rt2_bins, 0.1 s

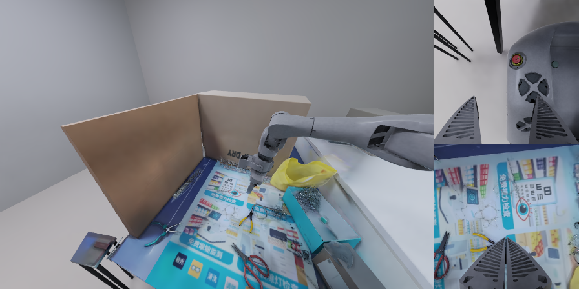R 490 -149 131, 7 13 -99, 89 -45 0, 0. L 30 278 -290, 26 0 -97, 1 -100 1, 119. Base. Camera 47 23 667, 87 0 -49, 0 -100 1

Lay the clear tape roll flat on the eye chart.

0 125 126 124 128 128 131 204 128 128 128 128 128 128 2 128 128 128
